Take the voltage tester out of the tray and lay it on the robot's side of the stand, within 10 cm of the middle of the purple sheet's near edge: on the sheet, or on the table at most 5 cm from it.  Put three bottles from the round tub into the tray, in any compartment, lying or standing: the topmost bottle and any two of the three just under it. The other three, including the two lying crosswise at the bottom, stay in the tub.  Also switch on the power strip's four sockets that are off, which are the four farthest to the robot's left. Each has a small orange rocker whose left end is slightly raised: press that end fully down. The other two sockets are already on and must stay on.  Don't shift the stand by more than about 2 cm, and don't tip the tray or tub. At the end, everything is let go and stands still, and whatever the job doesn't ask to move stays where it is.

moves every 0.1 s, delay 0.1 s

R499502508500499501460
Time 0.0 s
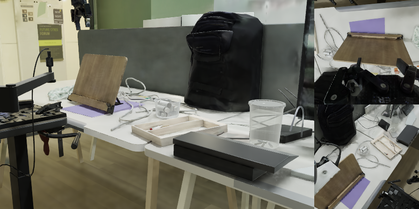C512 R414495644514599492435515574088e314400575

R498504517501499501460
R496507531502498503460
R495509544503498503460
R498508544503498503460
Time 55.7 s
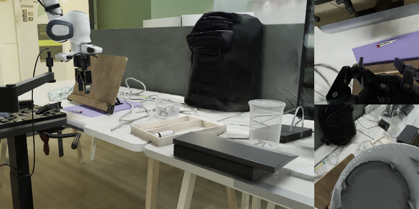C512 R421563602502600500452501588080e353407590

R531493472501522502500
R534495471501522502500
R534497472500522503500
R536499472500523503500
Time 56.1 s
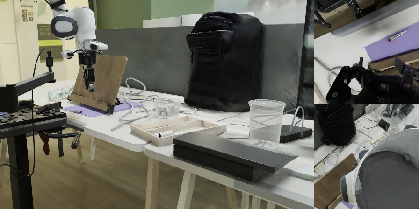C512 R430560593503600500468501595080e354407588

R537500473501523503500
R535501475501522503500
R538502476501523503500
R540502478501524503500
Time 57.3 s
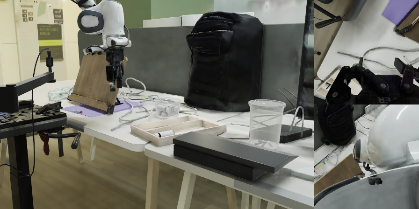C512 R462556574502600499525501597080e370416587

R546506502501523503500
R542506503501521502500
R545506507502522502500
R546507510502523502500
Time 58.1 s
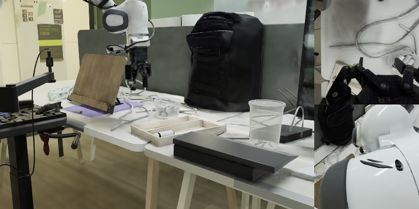C512 R485555575502600499558500581080e383428589

R546508519501521502500
R542509518501519502500
R538508516501517503500
R532508514501515503500
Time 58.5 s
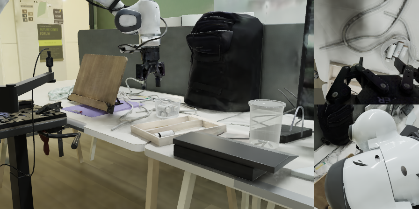C512 R495555579502600499569499572080e388435591

R525508511501513503500
R520507510501511502500
R517507509501510502500
R515506509502509502500
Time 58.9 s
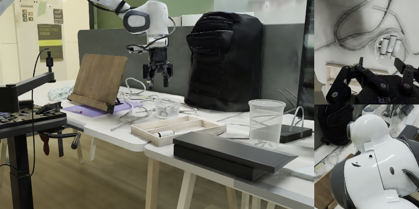C512 R503556581502600498576500565080e392442592

R513506508502509502500
R512506508502509502500
R511506507502508502500
R511506507502508502500
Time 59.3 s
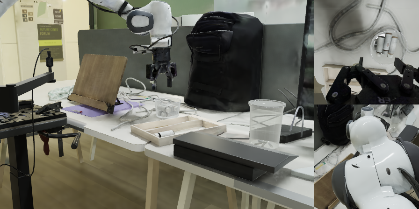C512 R506556583502600498579499561080e394445592

R508505506502507502500
R506505505502506503500
R503505504502505503500
R502505503502505502500
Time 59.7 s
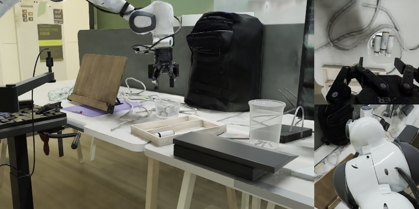C512 R508556583502600498580500560080e395448593

R501505503502505502500
R501505503502505502500
R501505502501503502500
R502503501
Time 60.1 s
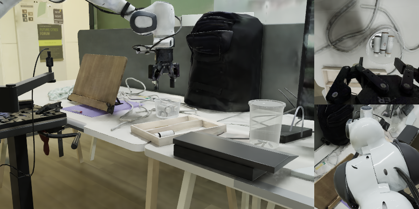C512 R508557584500600499582500557080e395449593

R501502500
hold
hold
hold
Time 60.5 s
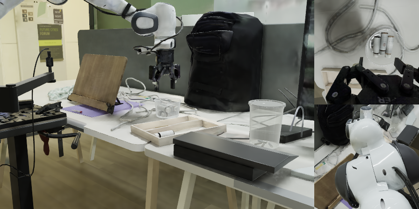C512 R508558584500600499582501557080e396450592

hold
hold
hold
hold
R498505502501500499460
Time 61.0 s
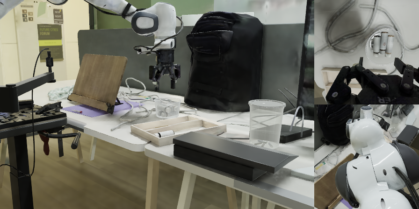C512 R508558584500600499582501557080e396450592

R498511504502499498460
R497517505503499497460
R497521506503498495460
R497524506504497494467
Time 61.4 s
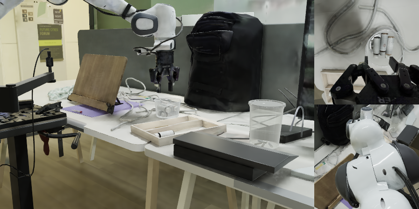C512 R508560585500600501583499556049e396451592

R497524505504497494476
R497523504504497494486
R497522504504496493495
R498521503503496494500
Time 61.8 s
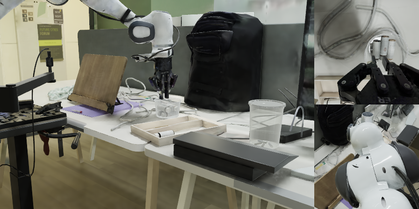C512 R508567586504600504583494556025e396451592

R497521503502497495500
R498515502501497496500
R499514502501497497500
R500512502501497497500
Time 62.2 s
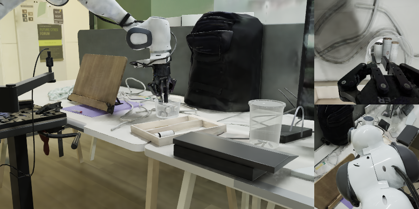C512 R507572587506600505582492556025e397453592

R500512501501497497500
R501513501500497497500
R502513501500497497500
R502513501500497496500
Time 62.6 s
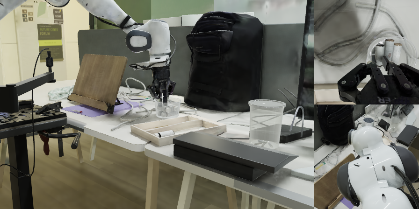C512 R506574587505600505582493557025e397454592

R503512501500497496500
R502510500500498497500
R501509500500498497500
R501508500500498497500
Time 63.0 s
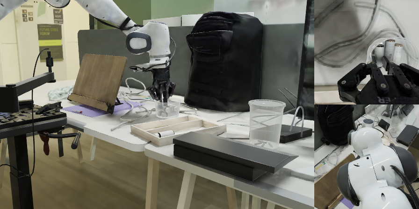C512 R506576587506600505582492557025e397454592

R502506500501498497500
R502506500501497497500
R501506500500498498500
R499505500
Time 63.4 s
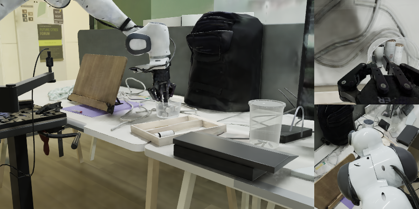C512 R507576587508600506581490558025e398455592

R498505501
R497504501
R497504501
R497504501
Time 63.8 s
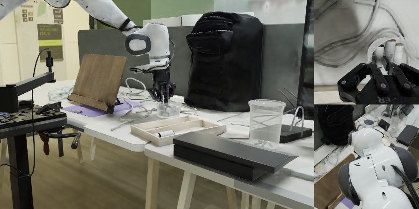C512 R508576587508599506581490558025e398455592

R497504501
R497504501
R497504501
R497504501
R497504501500499500475
R497504501500499500475
R496504500500499501477
R496504500500500501478
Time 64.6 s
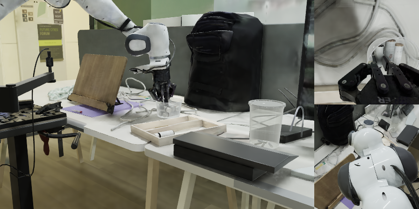C512 R508576587509599506581489558022e397454592

R496504500500500501478
R496504500
R496504500
R496504500
R496504500
R496504500
R496504500
R496504500
R496504500
R496504500
R496504500
R496504500
R496504500
R496504500
R496504500
R496504500
R496504500
R496504500
R497491500
R499478501
R499461500
R499443501
R497436498498493501490
R493437495496485503490
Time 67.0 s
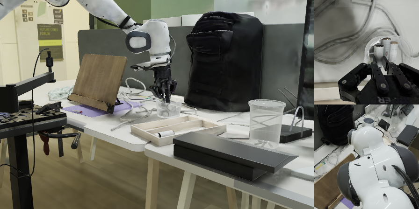C512 R510571588511599506580487559022e397453592

R490448487493479504490
R489460480492476504490
R490473470492475504490
R492482463491475504490
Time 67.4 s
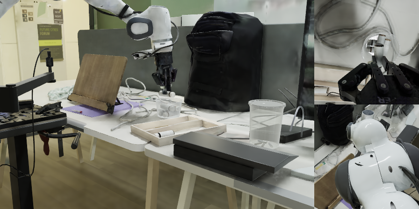C512 R511559585510599503564491576022e395447590

R493487459491475504490
R495489458492474504490
R497491459492474503490
R498492460492474503490
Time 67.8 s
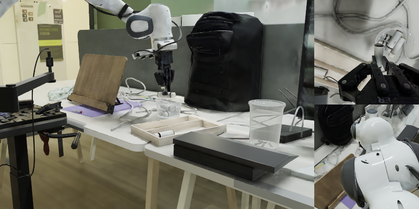C512 R510559573509600498543498590022e395446587

R500493460492474503490
R502494461492474502490
R504495461492474502490
R507495461492474501490
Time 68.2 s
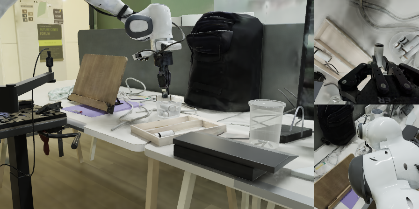C512 R508560562507600494517505598022e395447582

R509497462492474500490
R511499463492474500490
R511503466492474500490
R511506468491474499490
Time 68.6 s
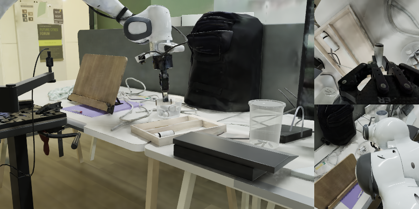C512 R508563552508599490491510599022e396448578

R512510472491473499490
R512513475491473499490
R510515479492474500490
R510516482492476500490
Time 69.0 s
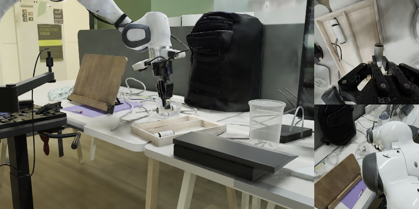C512 R509569545512598487465517592022e397452575

R510515486493481499490
R510513489495487499490
R510508492496491499490
R510504493497495499490
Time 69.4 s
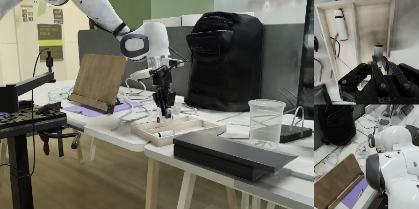C512 R509577543513598485451519585022e398456573

R511501493497497499490
R511499493497498499490
R511499493497499499490
R511499493497499498490
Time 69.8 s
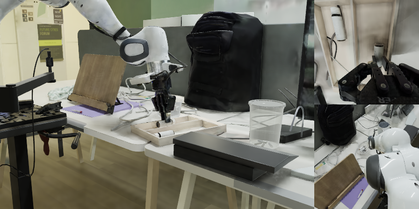C512 R509580543513598485449520584022e399458573

R511501494497499499490
R510499494
R510497494
R510497494
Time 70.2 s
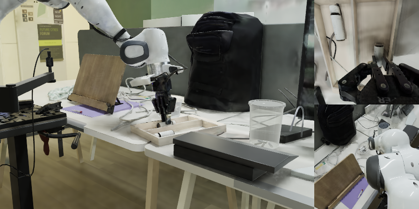C512 R509581543514598485449520584022e399459573

R510497494
R509497494
R509497494
R508497494
R505497495
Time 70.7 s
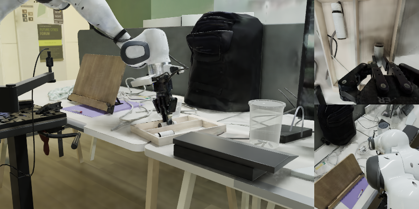C512 R511581542515597484448522582022e400460573

R502497496
R499497498
R498497500
R497497501
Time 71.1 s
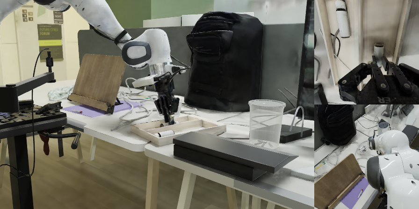C512 R512581541515597483448523582022e400461572

R498497501
R498497501
R498498501
R498498501
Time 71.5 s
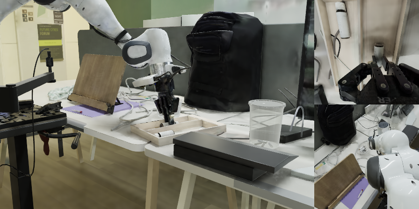C512 R512581541515597483449522583022e400461572

R498498501
R498498501
R498498501
R498496501500500500514
R498495501500500500512
R498488501500500500512
R497482501500500500506
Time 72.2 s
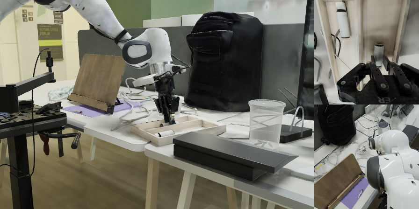C512 R512580541515597483449523583034e400461572

R496476502501504500500
R495472503502508501500
R493470506503515501500
R492470509504520501500
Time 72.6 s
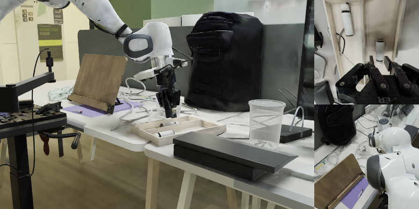C512 R513573542514597483454522586034e399457573

R492471513504524500500
R493473516505526500500
R494477519506527500500
R495479520506527500500
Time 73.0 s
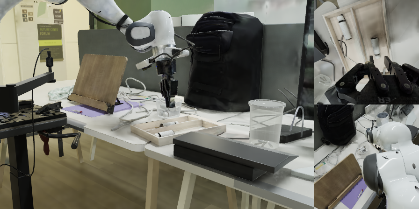C512 R512565545510598483474519595034e398453575

R497483522506527500500
R498485523506527500500
R499488526506528500500
R500491528505528499500
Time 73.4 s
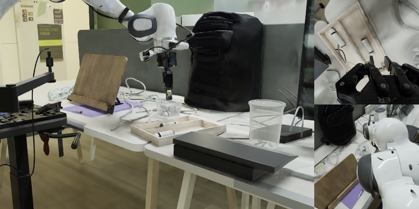C512 R511558552505599486504514599034e397451579

R501494530505528499500
R501496532505527499500
R501499535506527500500
R501501535506527500500
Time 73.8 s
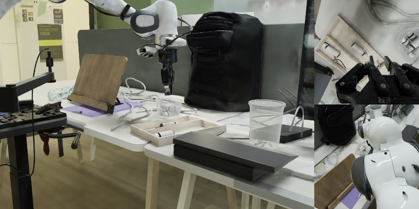C512 R511556562503599489531510594034e397451583

R502503536506527500500
R504505536505528499500
R505507536505528499500
R505508534505526499500
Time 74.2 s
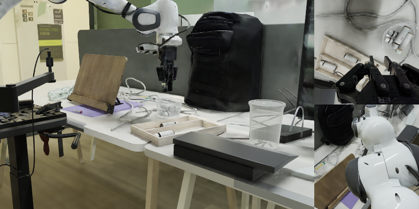C512 R511555573500600493556506582034e397451587

R506509525504519499500
R506509520504516499500
R506508516503514500500
R505508515503513500500
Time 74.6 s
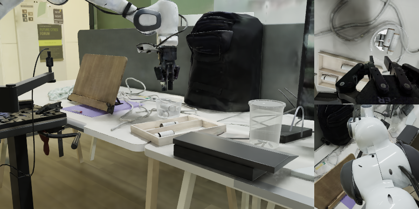C512 R511556581500600496571503571034e397452590

R506507514503512500500
R506507511503509499500
R506507510502508499500
R505508509502507499500
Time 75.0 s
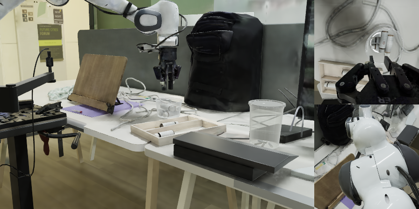C512 R511556584499600497577502563034e397452591

R505508510502507499500
R505508511503508499500
R506508508502506500500
R506507505502504500500
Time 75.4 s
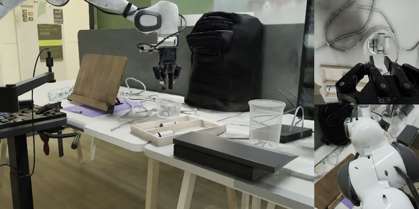C512 R511556587499600498582502558034e397453592

R506507502
R506507501
R505507501
R505507502
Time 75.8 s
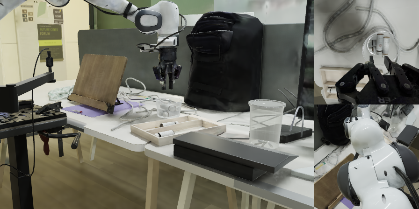C512 R511556587499600499582501557034e397454592

R505507501
R504505501
R502502501
R501500500
